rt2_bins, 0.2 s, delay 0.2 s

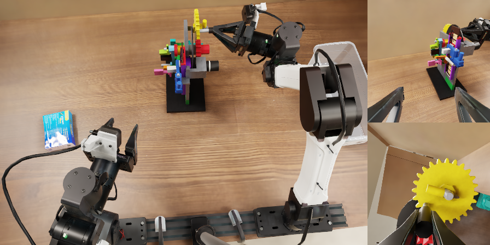R 486 -81 218, 36 93 9, 27 -1 -96, 15. L 217 170 243, 93 -34 -14, -34 -94 0, 57. Camera -41 47 891, 37 -2 -93, -8 -100 -1

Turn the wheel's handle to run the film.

0 133 127 130 128 127 126 229 128 128 128 128 128 128 100
